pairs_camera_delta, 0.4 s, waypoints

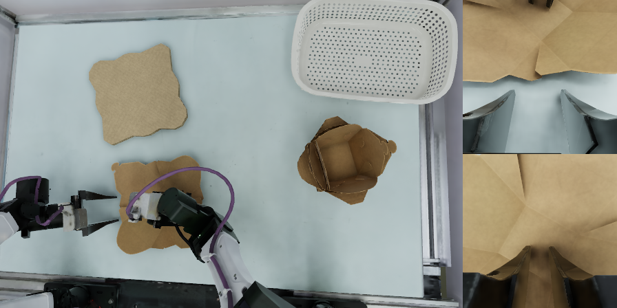R -168 131 872, -71 -7 70, 16 -98 7, 23. L -311 144 886, 94 -7 33, 12 99 -11, 56. Camera 872, -13 -10 -99

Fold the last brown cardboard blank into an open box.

R: position x=+7 y=+3 z=+9 rotation rx=-1.3 ry=+2.4 rz=+0.2 | L: position x=+35 y=-5 z=-4 rotation rx=+0.4 ry=+6.7 rz=-1.1 grip=+6
